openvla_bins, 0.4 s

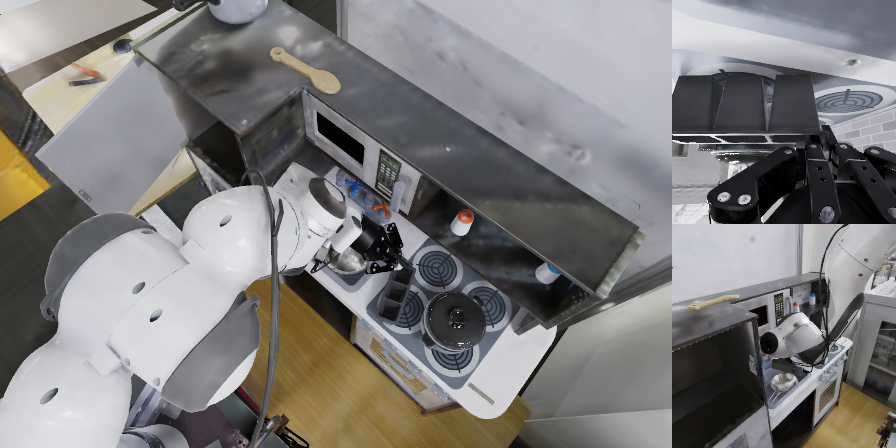R 153 93 954, 76 54 36, 40 -82 41, 9. Camera 952, 0 -45 -89

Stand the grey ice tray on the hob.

129 128 128 128 130 128 73
